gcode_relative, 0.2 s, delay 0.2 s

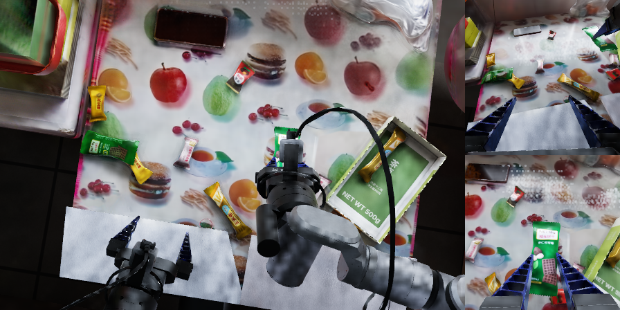R 412 1 101, 55 7 -83, 14 -99 1, 44. L 234 233 120, 79 -10 -60, -15 -99 -3, 103. Camera 363 105 1084, 4 1 -100, 15 -99 0

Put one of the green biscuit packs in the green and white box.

T1 G91 G1 X1.4 Y-21.1 Z4.2 A0.0 B0.3 C-2.3 S38.6
